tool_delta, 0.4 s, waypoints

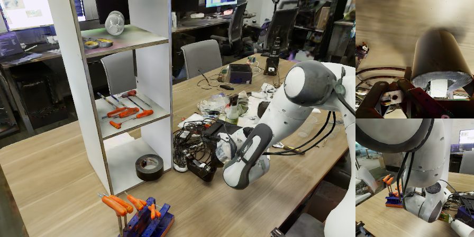R 124 788 815, -37 85 38, -67 4 -74, 62. Camera 836, 0 53 85, 100 0 0

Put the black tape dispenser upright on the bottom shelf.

R468498445499501501460
